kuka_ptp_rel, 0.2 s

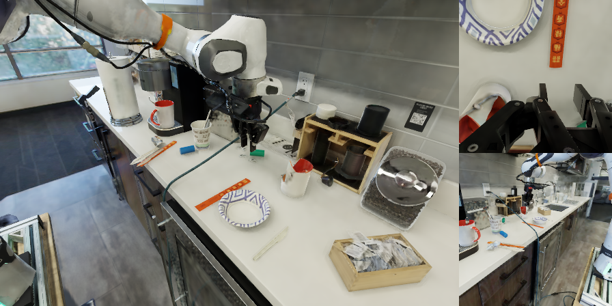R joints -5 22 -9 -92 5 120 -18, 680 -148 170, 9 0 -100, -3 100 0, 35. Camera 248 -580 519, 54 66 -53, 78 -63 2

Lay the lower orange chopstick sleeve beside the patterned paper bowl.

END
